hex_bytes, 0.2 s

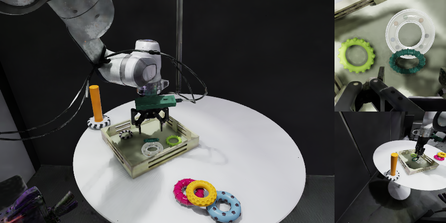R -68 481 705, -1 100 -4, -98 -2 -22, 79. Camera 548, 0 49 87, 100 1 0

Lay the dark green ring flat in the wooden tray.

8038007FA800800800176
